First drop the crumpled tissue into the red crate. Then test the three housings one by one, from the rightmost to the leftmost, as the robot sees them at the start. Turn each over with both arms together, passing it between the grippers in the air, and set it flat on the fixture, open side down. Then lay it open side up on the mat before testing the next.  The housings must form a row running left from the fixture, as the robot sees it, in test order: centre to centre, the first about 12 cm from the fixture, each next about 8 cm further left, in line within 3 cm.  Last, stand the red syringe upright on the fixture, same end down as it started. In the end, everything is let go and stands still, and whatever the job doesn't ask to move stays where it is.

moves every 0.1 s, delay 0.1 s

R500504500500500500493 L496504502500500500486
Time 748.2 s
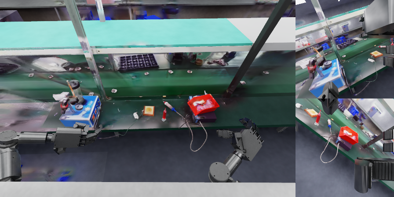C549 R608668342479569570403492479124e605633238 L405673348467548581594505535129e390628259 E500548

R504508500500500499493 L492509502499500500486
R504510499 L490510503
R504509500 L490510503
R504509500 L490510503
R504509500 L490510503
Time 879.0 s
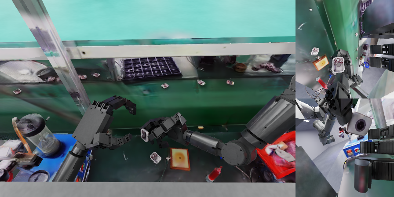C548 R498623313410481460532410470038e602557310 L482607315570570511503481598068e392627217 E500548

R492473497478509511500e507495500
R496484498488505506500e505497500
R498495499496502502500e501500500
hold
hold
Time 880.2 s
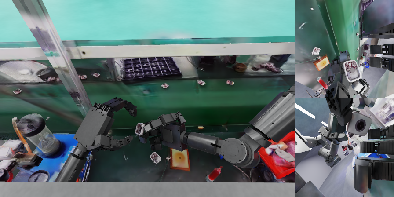C548 R495617312410464475540409486038e604557311 L482610314570570511503482598068e390627219 E500548

R498503500 L500505499
R498503500 L500505499499499501500
R498503500 L500505500
R498503500 L500504499e495500506
R499502500 L500504500e494500507
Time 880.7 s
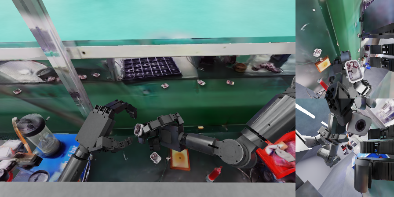C548 R494619312410464475540409486038e603558311 L482612314570571511503482598069e389627219 E500548

R499501499 L500502500
L501501500
L502501500
L502502500
L502502500
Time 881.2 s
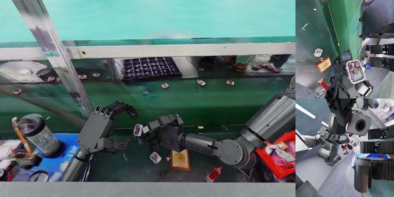C548 R494619312410464475540409486038e602559311 L483614314569571510503483598069e388627220 E500548

L502501500
L502501501
L502501501
L502501500
L502501500
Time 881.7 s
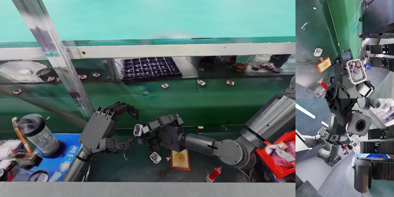C548 R494619312410464475540409486038e602559311 L484614314569571511503483598069e389627221 E500548

L502501500
L502501500
L502501500
hold
hold
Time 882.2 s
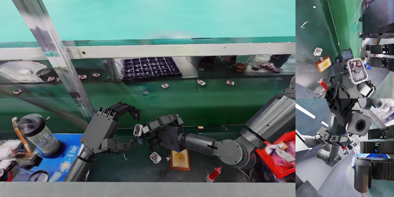C548 R494619312410464475540409486038e602559311 L485615314569571511503483598069e390627221 E500548

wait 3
L505503501
L510506501500500501500
L511506501
L510505500
L505503500501500500460
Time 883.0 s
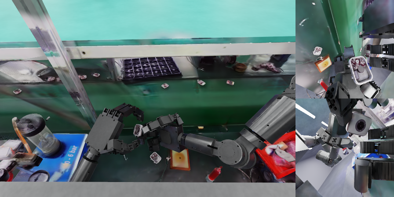C548 R494619312410464475540409486038e602559311 L489617314569572510503483598069e392628223 E500548

L501501500501500500460
L500500500500500500507
L500500500499500500507
L500500500500500500507
L500500500500500500506
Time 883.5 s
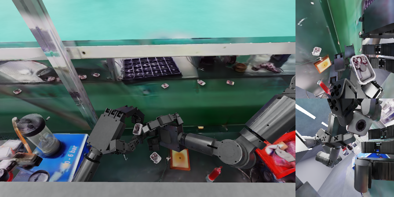C548 R493618312410464475540410486037e602559311 L490617315569572511503482598032e393628224 E500548

L500500500500500500505
R500500500500500500540
R500500501500500500540 L500500500500500500505
R500500500500500500519 L500501500500500501505
R500500500500500500507 L500500500500500500505
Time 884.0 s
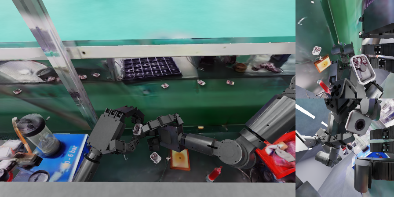C548 R494619312410464475540409486069e602559311 L490617315569572511503482598032e393628224 E500548

L500500500500500500505
L500501501500499500505
L500500500500500500505
L500500500500500500505
R502501500 L496497500500500500505
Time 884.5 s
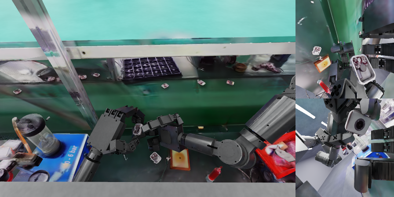C548 R494619312410464475540409486073e602559311 L490617315569572511503482598032e393628224 E500548

R503501500 L492494500
R503500500 L493493499
R502500500 L493495499500500500505
R502501500 L493496499500500500505
L496498500
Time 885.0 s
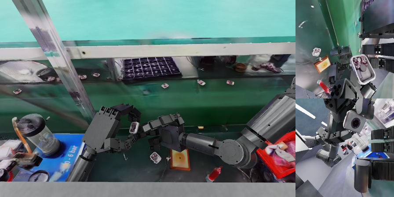C548 R495619312410464475540409486073e603558311 L486614315569572512503481598032e392627221 E500548

R501497500 L497494500
R502494501 L495490499
R502493501 L494489499
R502493500 L493489499
R502493500 L494489499
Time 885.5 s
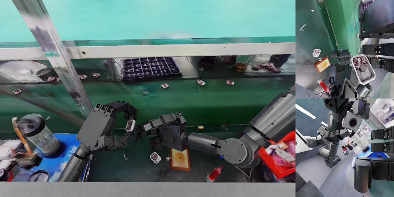C548 R496616312410464475540409486073e604557311 L483609314568572512503481598032e393627217 E500548

R501496501 L497494500
hold
hold
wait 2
L497505501500498502500e501499497
L488518504501494509500e500498493
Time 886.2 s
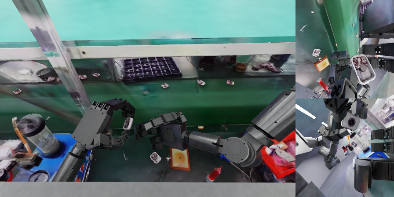C548 R496615312410464475540409486073e605555311 L481608314568573512502482598032e394626212 E500548

L477533507502490517500e497496488
L467542507503488524500e496494484
L458546504505487530500e495492480
L453544500506487533500e495490478
L452538495507488535500e495489478
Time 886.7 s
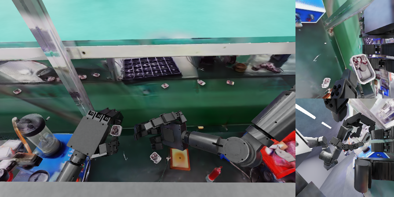C548 R496615312410464475540409486073e605555311 L465627317529592528491473596032e393623205 E500548

L454530490508490534500e494488479
L461520488508492531500e494489481
L469512488507495527500e496490484
L479507490505497520500e497492488
L489503493503498512500e498495493
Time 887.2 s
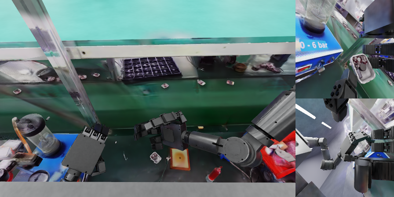C548 R496615312410464475540409486073e605555311 L443640312466584542498455589032e390617195 E500548

L497501497501500504500e499498497
hold
hold
hold
hold
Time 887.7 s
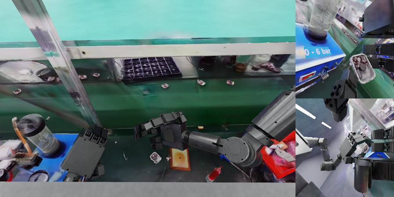C548 R496615312410464475540409486073e605555311 L442640311463582543500454589032e391617195 E500548

L504508501498500500500e504502502
L517527504493502501500e515507507
L533548507487505501500e526512514
L549560508482508499500e535515521
L563562505480511497500e540514525
L570552501481513495500e541511528
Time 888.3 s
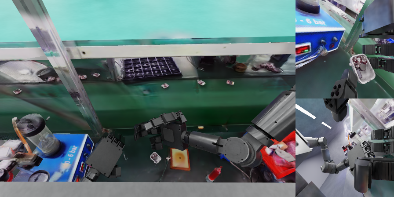C548 R496615312410464475540409486073e605555311 L463666313467591524511479597032e403621202 E500548

L569537498484513494500e537507527
L559522497488511495500e530504523
L537511497493507497500e518502514
L514503499498503498500e506501505
L502500501
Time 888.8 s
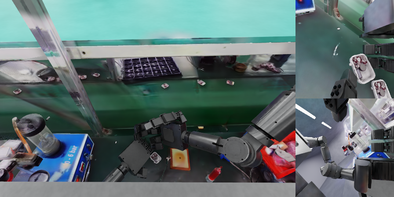C548 R496615312410464475540409486073e605555311 L487677312477597510526496596033e417624212 E500548

hold
Le504498497
Le504498497
hold
hold
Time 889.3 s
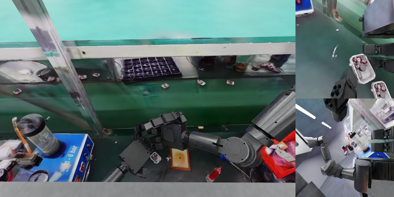C548 R496615312410464475540409486073e605555311 L487677313478597511526496596033e417624213 E500548

hold
hold
hold
hold
hold
